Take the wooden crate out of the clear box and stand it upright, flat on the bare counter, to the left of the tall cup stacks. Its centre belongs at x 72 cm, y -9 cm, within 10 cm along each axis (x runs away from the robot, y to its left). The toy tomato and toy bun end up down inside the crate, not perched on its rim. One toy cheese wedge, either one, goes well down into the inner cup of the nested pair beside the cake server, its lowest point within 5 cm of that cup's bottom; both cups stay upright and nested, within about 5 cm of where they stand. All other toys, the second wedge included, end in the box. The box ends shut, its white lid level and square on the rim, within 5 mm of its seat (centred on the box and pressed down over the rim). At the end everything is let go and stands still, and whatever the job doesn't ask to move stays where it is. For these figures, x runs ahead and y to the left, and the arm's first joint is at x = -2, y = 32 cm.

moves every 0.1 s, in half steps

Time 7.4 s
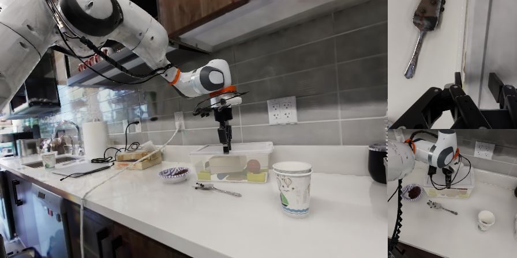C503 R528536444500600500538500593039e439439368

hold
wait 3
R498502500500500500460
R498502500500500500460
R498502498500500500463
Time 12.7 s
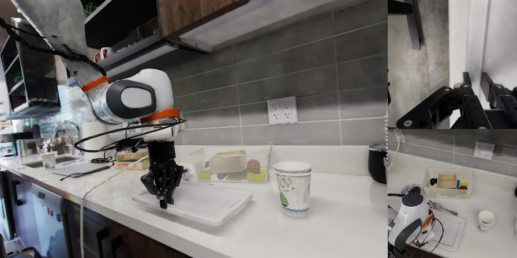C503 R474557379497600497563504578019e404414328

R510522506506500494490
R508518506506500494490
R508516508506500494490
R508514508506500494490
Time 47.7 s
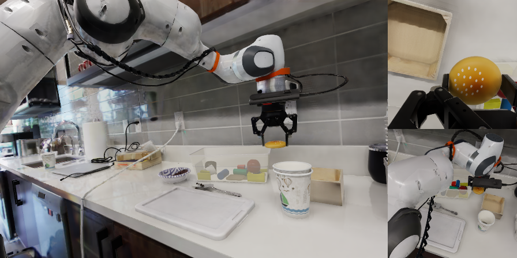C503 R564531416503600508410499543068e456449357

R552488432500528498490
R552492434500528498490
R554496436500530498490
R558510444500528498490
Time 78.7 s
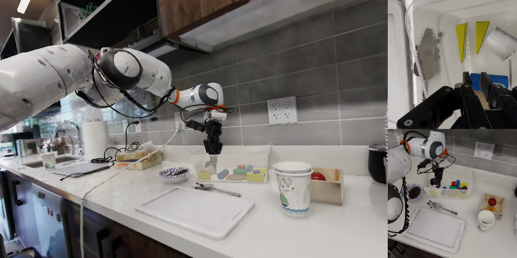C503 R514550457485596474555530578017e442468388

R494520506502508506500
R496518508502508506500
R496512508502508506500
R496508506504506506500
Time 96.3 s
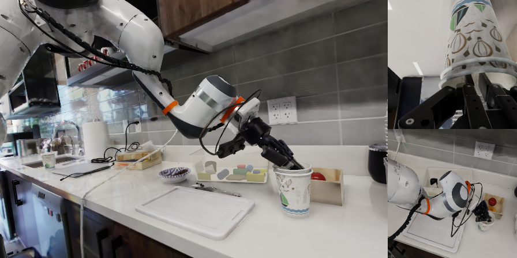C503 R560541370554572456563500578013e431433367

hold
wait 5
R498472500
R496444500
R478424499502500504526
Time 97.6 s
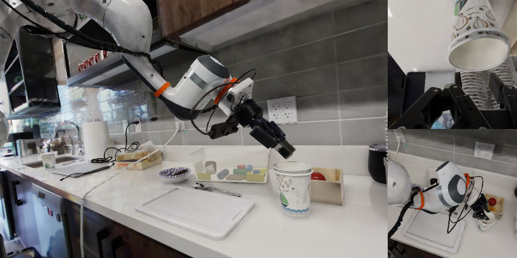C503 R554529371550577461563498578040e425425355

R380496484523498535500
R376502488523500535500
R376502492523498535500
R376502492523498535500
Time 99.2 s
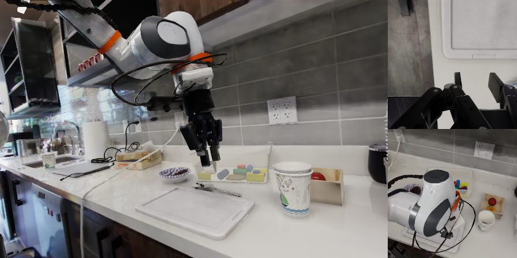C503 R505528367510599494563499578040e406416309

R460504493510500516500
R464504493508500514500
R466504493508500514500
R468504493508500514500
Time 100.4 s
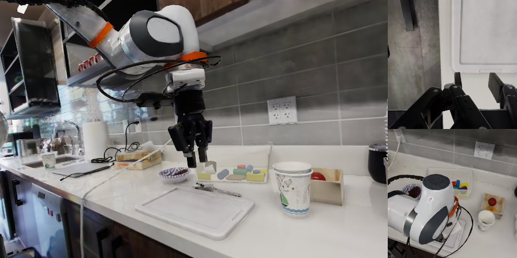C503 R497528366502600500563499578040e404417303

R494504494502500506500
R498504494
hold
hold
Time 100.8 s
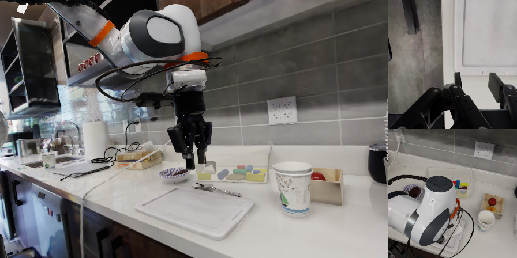C503 R496529366500600500563500578040e404417302

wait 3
R484514514
R465530525
R447546536
R439554548
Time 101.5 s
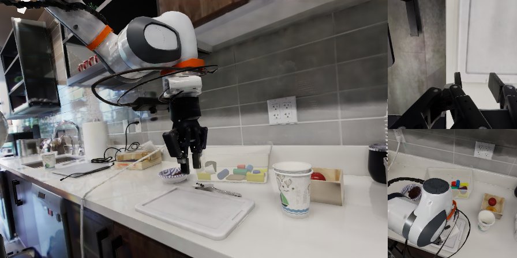C503 R492532367498600500562501579040e404417303

R436558554
R436558554
R440562550500504496500
R443564548500504496500
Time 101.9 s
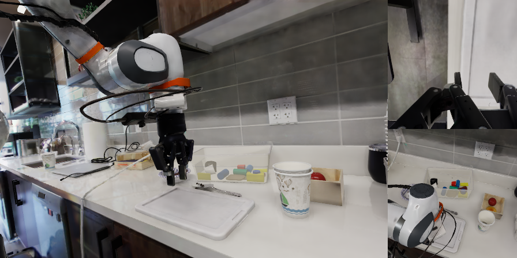C503 R482540373498600500561502579040e404417305

R449570544500504496500
R455576541500506496500
R469582531500506496500
R483582524500506496500
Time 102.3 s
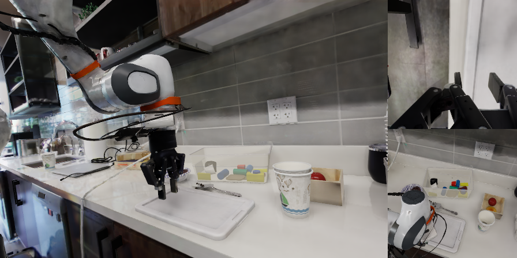C503 R475550378498600500561501579040e407416311

R494572516500504496500
R502562512500504496500
R504552510
R504544508
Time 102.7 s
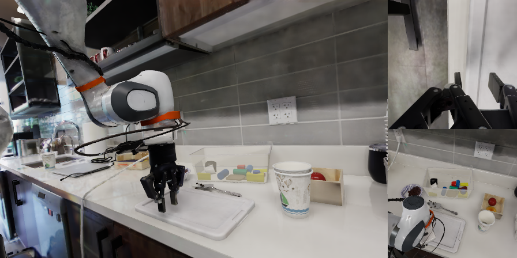C503 R474558379498600499563502578040e410415320

R504536506
R504530506
R502528506
R502524508
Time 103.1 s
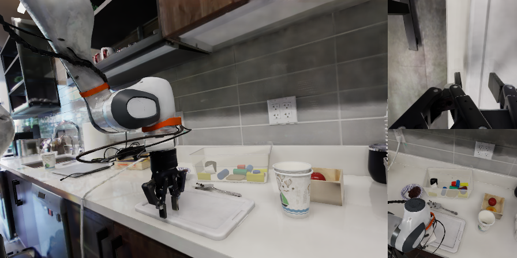C503 R475562379498600499563502578040e412415325

R500524508
R500526508
R500524506
R500518506
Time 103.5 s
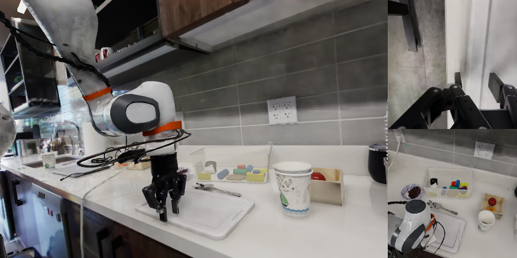C503 R475564379498600499563502578040e413415328

R502514504
R502508506
R502506506
R502506508
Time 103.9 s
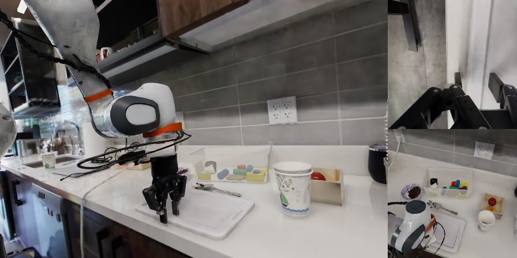C503 R475565379498600499563502578040e413415330

R500506508
R498506506
R498504502
hold
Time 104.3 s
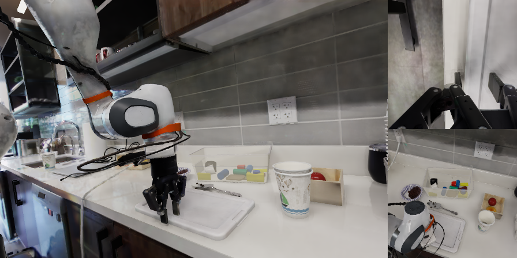C503 R475566380499600500563500578040e413415330

hold
hold
R498502498500500500460
R498502498500500500460
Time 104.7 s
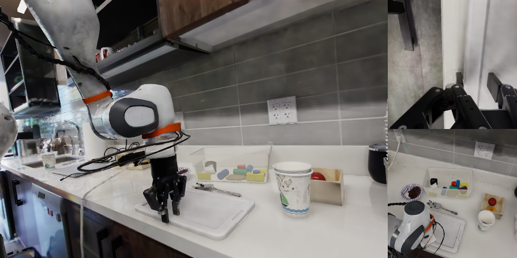C503 R475565380500600501563499578032e413415330

R496502498498500500463
R494504494498500502473
R494504494498500502481
R494504494498500502481
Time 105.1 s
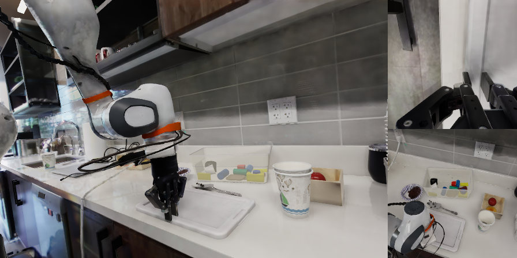C503 R476565380500600501563499578019e413415330

R494504494498500502481
R494504494
R494504494
R494504494
R494504494
R494476494
R494448494
R496420496
R500396500
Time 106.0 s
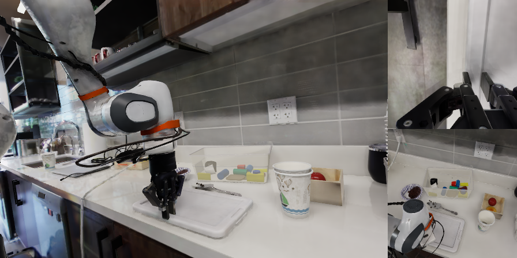C503 R474562379499600499561502579019e412415325

R508378506
R512370506502504496490
R512370504502504496490
R512372500500506496490
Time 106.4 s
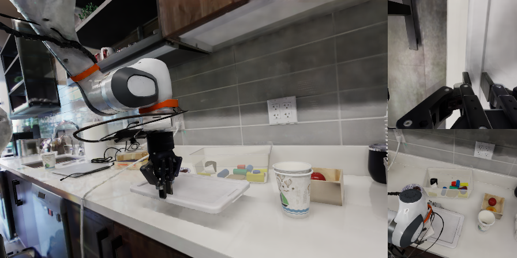C503 R473548381497600500561501579019e406416311

R518374503500506494490
R524376505498506494490
R537390521498502492490
R549404535498500492490
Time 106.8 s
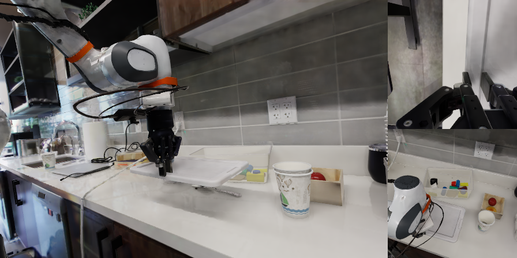C503 R476534383499600502560499580019e402417303

R559430550498498494490
R564450564498496496490
R570468572496494496490
R576480574494492496490
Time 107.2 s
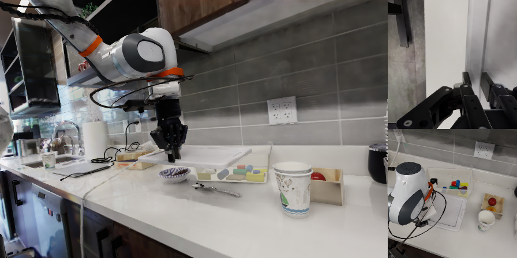C503 R482529391500600503559497581019e405416309

R582486579496492496490
R586486581496492496490
R588486583498492494490
R589484585498490494490
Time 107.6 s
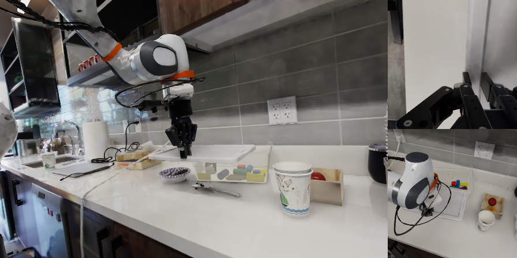C503 R490529402500600503555498583019e410415324

R587484587500490494490
R587484587500490494490
R587484587500490492490
R587484587498490492490
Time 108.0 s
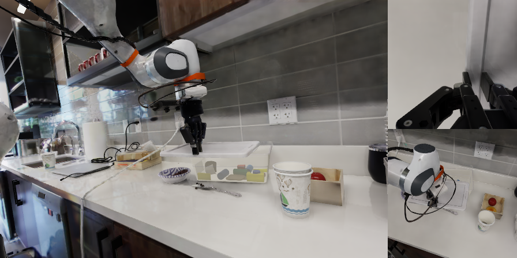C503 R499529413502600504551496586019e413416339

R585486589498490492490
R583486589500490494490
R579486588500490496490
R577484586498490496490
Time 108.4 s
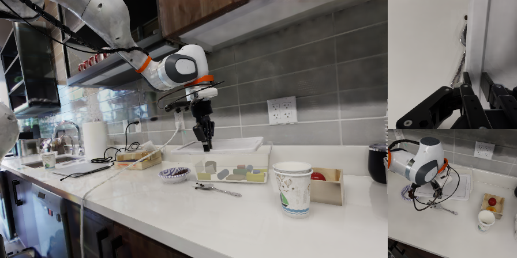C503 R509529424505600505547493588019e416420353

R558484564498494498490
R552484560498494500490
R546484555500494502490
R544480553500494502490
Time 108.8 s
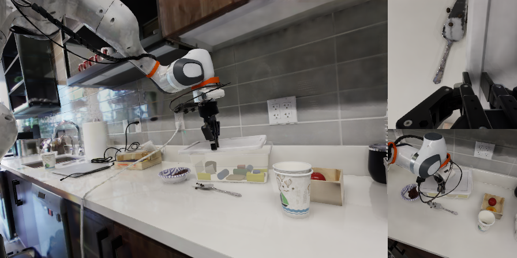C503 R516530432507600505544493590019e418425362

R537480545
R529486539
R523490535500496502490
R521492531
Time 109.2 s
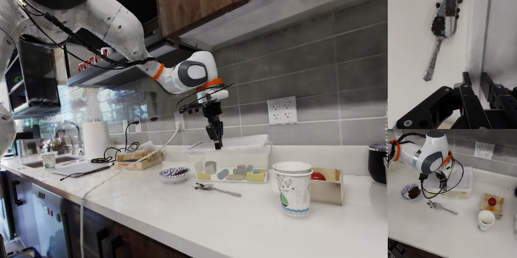C503 R519531436507600504543493590019e420428367

R519492529
R517492529
R515490526
R515490526502496504490
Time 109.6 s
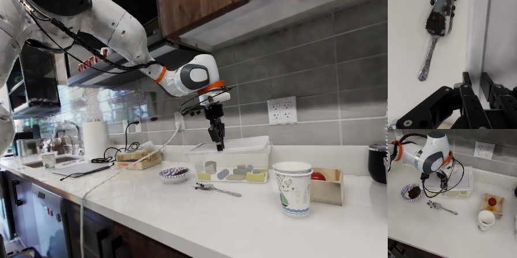C503 R521533438508600504542493591019e422430369

R513488524502496504490
R509484520
R508482516
R504480516
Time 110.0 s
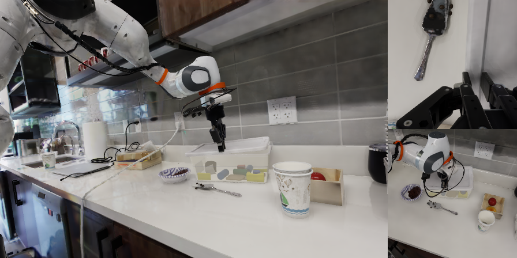C503 R522534439508600503541494591019e423432371

R504478514504500504490
R502478514504500504490
R504480510
R502486506
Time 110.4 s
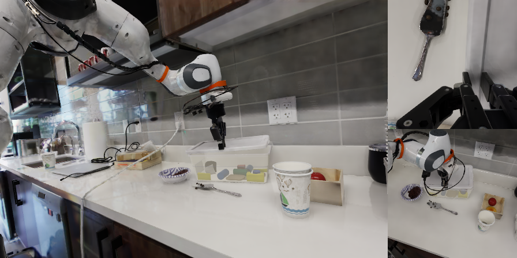C503 R523531440507600505541493591019e423432370

R500494504
hold
hold
hold
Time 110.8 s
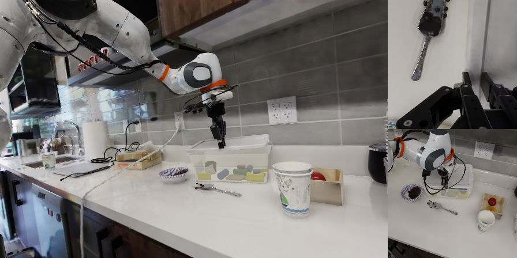C503 R523531441506600505541493591019e424432370

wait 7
R500512498
R500524498
R500530498
R502534500
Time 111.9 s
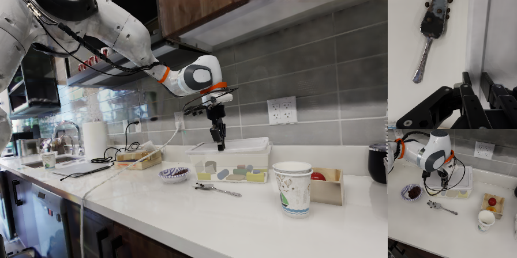C503 R522534440505600504541494591019e424433371

R508524500
R514514498
R520506501
R524502501504498498490
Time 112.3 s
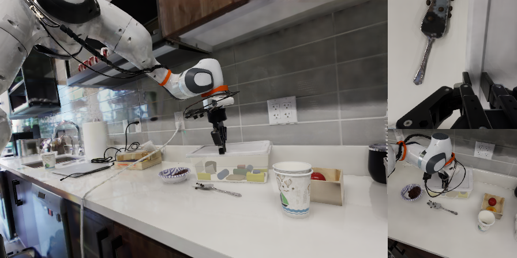C503 R523536439505600504542495591019e425434372

R522506509504498502490
R520510515504498504490
R518508517
R513504518
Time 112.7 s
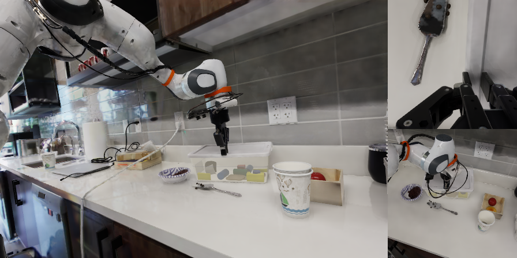C503 R524538439503600505542494591019e427435372

R513500522498498502490
R509498520496498504490
R507498518492500504490
R508502512490500504490
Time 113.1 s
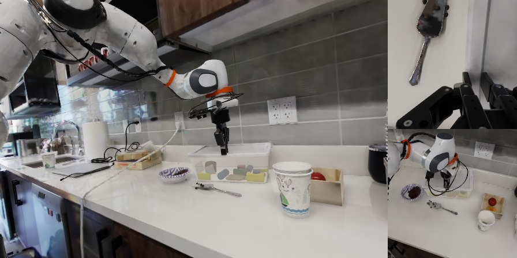C503 R525537441501600504541496591019e428437374

R506506508488500504490
R506508504490502504490
R504508502492502502490
R504510502492502500490
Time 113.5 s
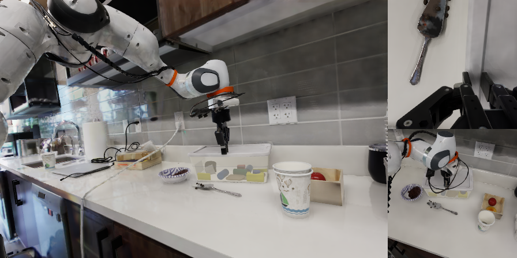C503 R525537442499600502540499591019e429438375

R504510502494502500490
R504508500494502500490
R504508500494502500490
R504508500
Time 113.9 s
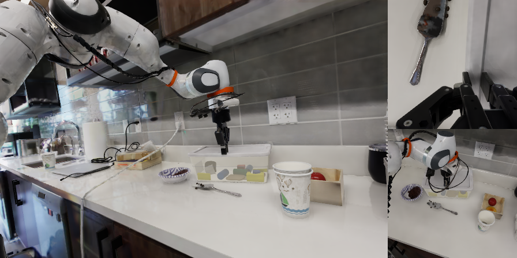C503 R525537442499600501541500591019e429439376

R504508498
R504508498
R504504498
R504502498
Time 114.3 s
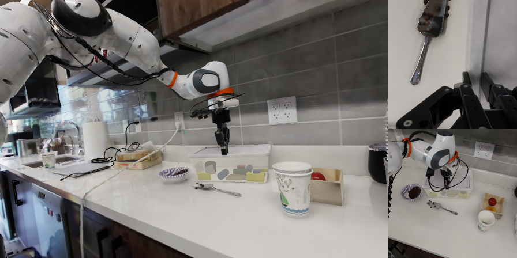C503 R525538442499600499541501591019e429440376

R504502496
R504502496
R502502496
R502502496
R502502496
R502502496
R502502496
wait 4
R502502500500500500521
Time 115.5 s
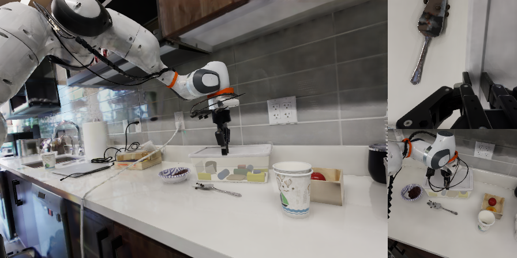C503 R525538442499600499541502591019e430440376

R502502500500500500521
R500502500500500500521
R498502504502500500512
R496500508
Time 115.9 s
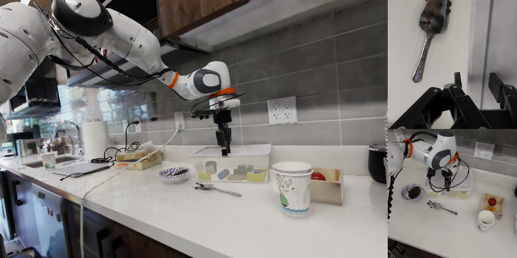C503 R526538441499600498542502591040e430440376

R494500510
R494500508
R494500508
R494500508
R494500508
R494500508
R494500506
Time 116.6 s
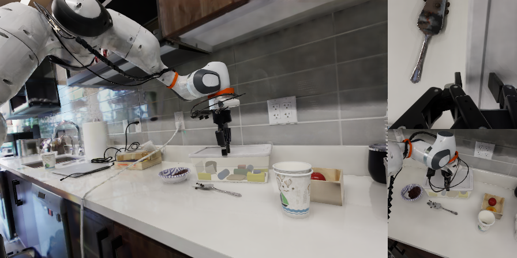C503 R526538442500600499542501591039e430440376

R492472504
R488444500
R474422503512498498500
R458400503524496495500
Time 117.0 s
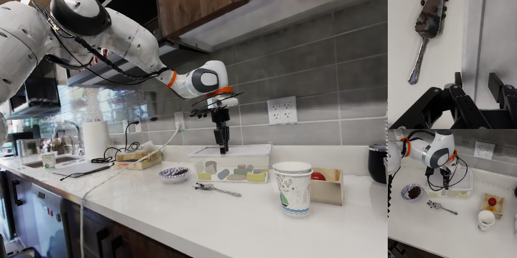C503 R525536444501600501541499591039e428438375

R440394498534494491500
R422398492542492491500
R408408487544490491500
R400416483546488491500
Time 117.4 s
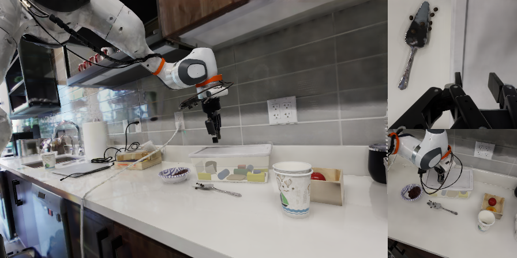C503 R518524448507598520539479590039e421428365

R421438480534490495500
R441456478520492499500
R467470479510492500500
R484478486506494500500
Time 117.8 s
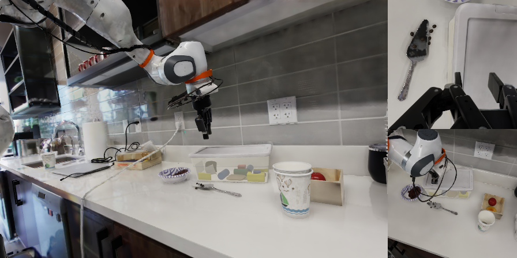C503 R510519446508595529537470588039e416421354

R494480490504494498500
R496480492504494498500
R496480494
R496484494
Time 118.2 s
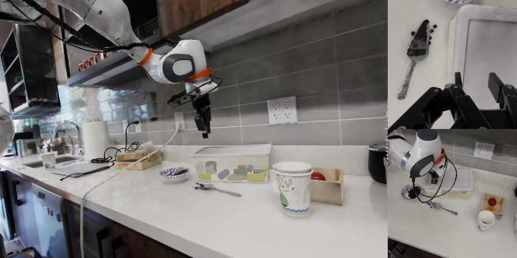C503 R509518445508595531535468588039e416420353

R498490494
R500498496
hold
R504504498
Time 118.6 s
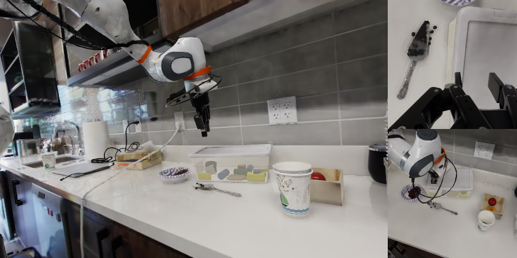C503 R509517445508595532534468588039e416420351

R504504500
R504502500
R504502500
R504502500
R504502502
R504502502
R502502502
R502502502
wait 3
R502498502
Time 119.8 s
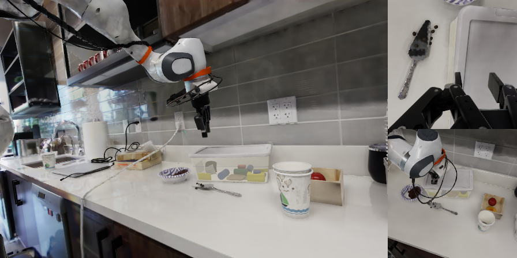C503 R509517444508595531534468588039e416420351

R502498502
R502498502
hold
hold
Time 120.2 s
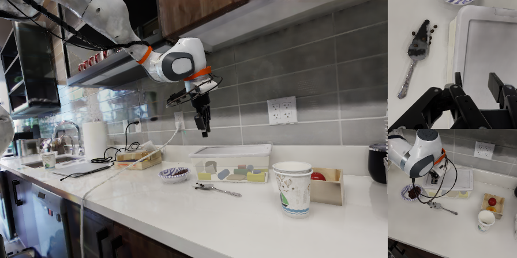C503 R509517445508595531534468588039e416420352

hold
hold
hold
hold
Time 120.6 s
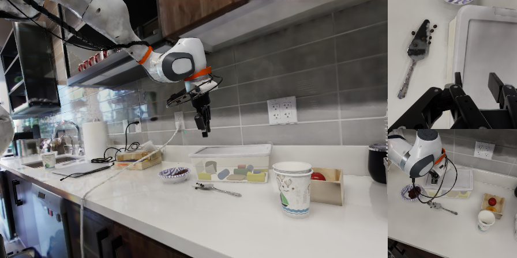C503 R509517445508595531534468588039e416420352

hold
hold
hold
hold
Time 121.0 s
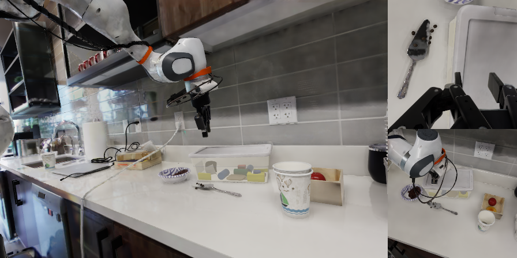C503 R509517445508595531534468588039e416420352

done
